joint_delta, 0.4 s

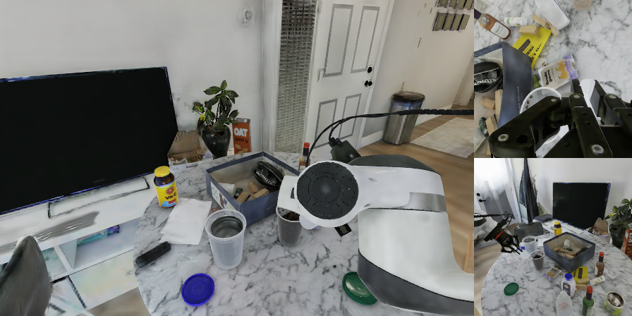R joints 116 55 -78 -140 8 137 -34, 439 114 205, 25 -72 -65, -82 20 -54, 15. Camera 264 587 589, 65 -61 -46, -69 -72 -3

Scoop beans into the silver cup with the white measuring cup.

R399679574690417328556485
